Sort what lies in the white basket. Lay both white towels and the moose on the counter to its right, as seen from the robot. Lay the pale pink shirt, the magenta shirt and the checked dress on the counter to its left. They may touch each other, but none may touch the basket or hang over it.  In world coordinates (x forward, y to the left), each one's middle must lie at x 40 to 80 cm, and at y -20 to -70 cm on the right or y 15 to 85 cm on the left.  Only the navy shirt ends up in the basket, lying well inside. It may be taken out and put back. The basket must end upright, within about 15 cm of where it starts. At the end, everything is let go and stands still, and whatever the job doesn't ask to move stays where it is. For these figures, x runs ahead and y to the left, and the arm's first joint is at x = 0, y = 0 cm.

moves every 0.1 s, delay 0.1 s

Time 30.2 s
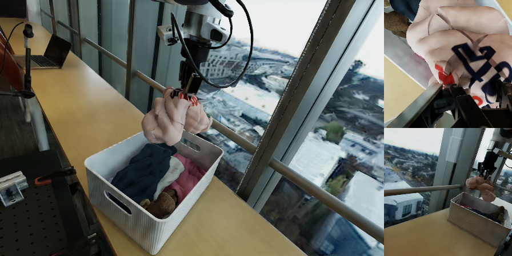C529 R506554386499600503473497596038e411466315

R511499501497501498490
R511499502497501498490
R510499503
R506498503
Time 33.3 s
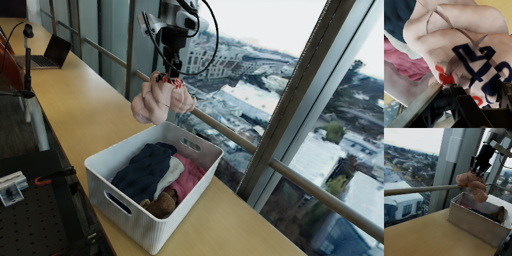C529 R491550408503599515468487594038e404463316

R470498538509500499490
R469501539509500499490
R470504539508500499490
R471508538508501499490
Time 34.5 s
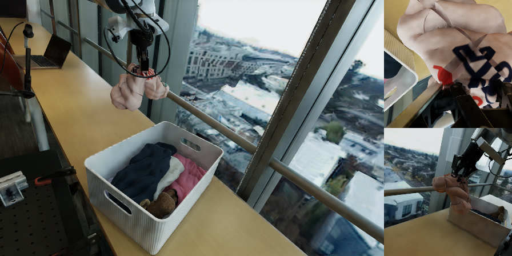C529 R463557439505595529466474590038e399464322

R481525541504501499490
R481526541504501499490
R482526542504501499490
R484526543503501499490
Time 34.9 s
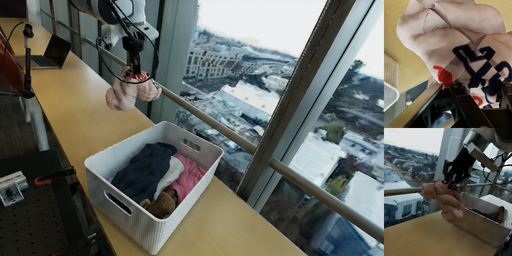C529 R455565448506595531465472590038e399467327

R484527544503501499490
R485527545503501499490
R485528546503501499490
R485529545503501499490
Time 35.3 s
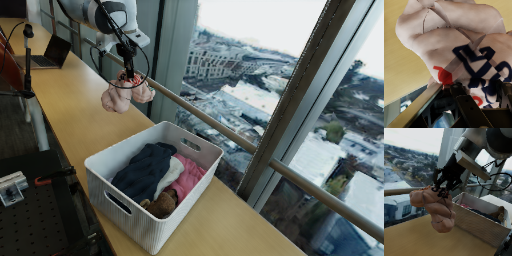C529 R448572456506594532465472589038e399471333

R486530545503501499490
R486530545504501499490
R487530545504501499490
R487531545503501499490
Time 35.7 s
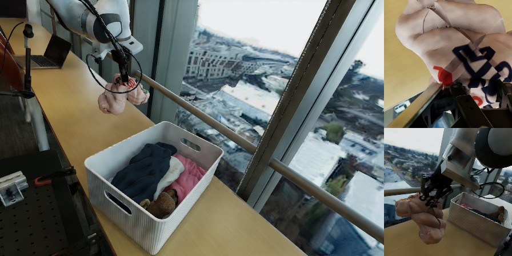C529 R440580466506594533465471589038e399476341

R487531545503501499490
R487532545503501499490
R488532545503501499490
R488533545503501498490
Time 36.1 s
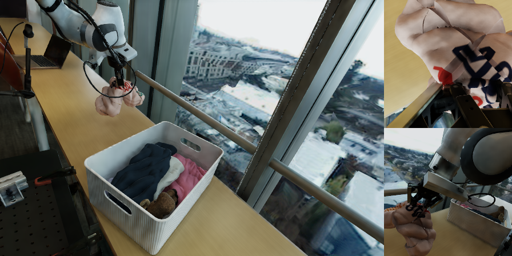C529 R433589474505594534464470588038e398483348

R489534545503501498490
R488535544503501498490
R488536544504501498490
R489537543504501498490
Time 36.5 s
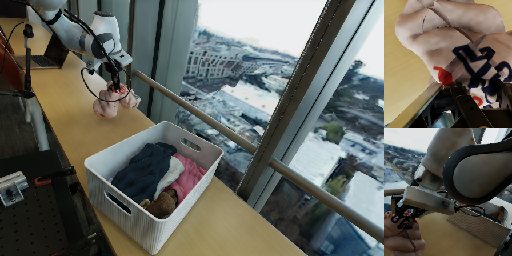C529 R426598483505594534464470588038e397492355

R490538542504501498490
R496528534503502499490
R499528530503502499490
R502527526503502499490
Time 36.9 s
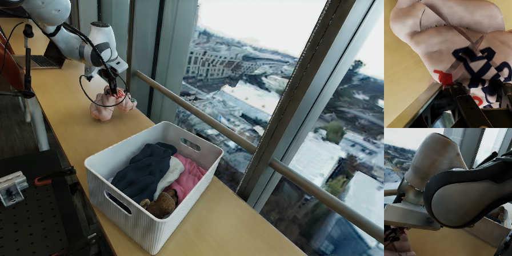C529 R421607490505593535464469588038e395502361

R502527523503501498490
R503522520502501498490
R503521518502501498490
R504519516502501499490
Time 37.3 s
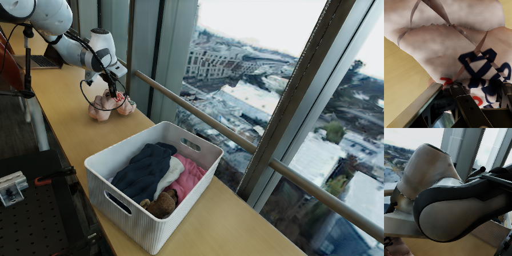C529 R419613494506593536464469588038e394508364

R505518514502502499490
R505517513
R505517512
R505519510
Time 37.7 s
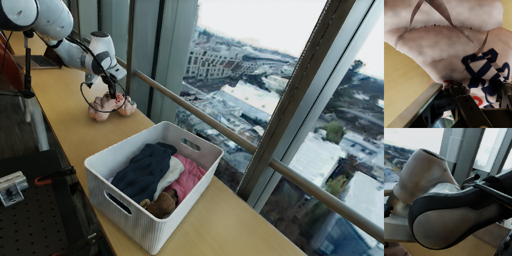C529 R419616496506593536464468588038e394512365

R506520509
R506520509
R506515509502501499514
R506511509502501499509
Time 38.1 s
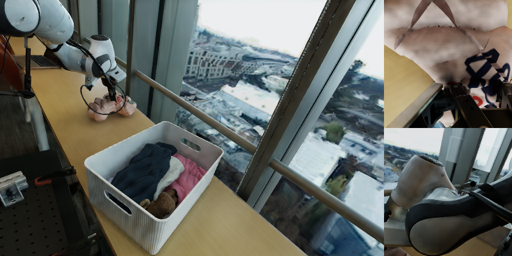C529 R418619496506593536464468588038e394515366

R506508509502501499509
R506506508
R506507508
R506507507
